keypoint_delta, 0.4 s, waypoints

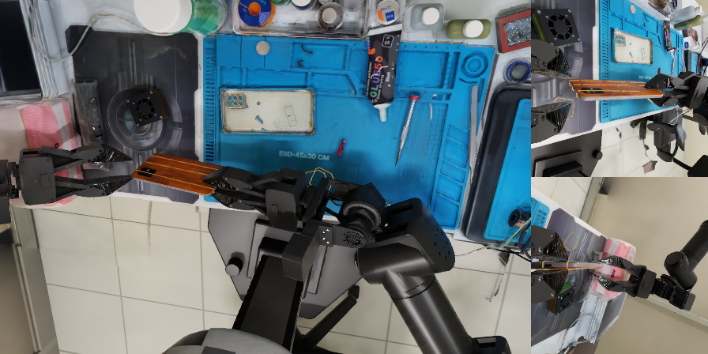R -218 631 -232, -97 22 5, -3 -35 94, 8. L -381 651 -222, 78 62 -5, -7 0 -100, 28. Camera 733, -18 93 -32, 98 19 0

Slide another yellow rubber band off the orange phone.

R490489505498488508502505494 L488493505500498496501498505
